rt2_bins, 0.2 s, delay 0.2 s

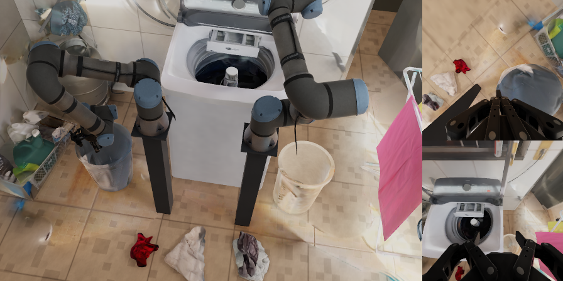R 381 -299 1277, 48 2 -88, 3 -100 0, 88. L 9 584 544, -7 -4 -100, 65 75 -8, 0. Camera -1080 -152 2264, 59 7 -80, 15 -99 3

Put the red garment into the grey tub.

0 128 128 128 128 128 128 0 115 112 106 124 126 150 255
